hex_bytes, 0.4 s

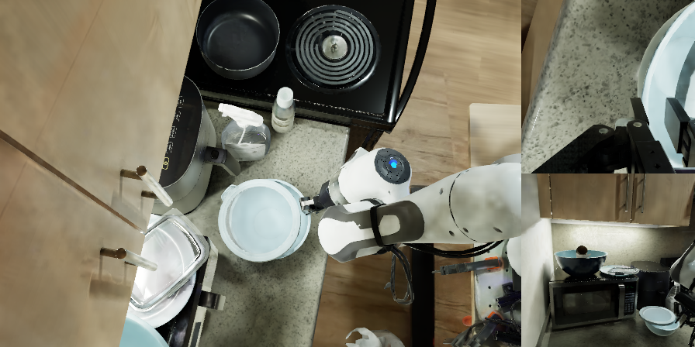R 110 1398 233, -33 94 -7, -92 -34 -17, 20. Camera 1508, 0 98 22, 100 1 0

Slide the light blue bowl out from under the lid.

8008058E3800800800C3F
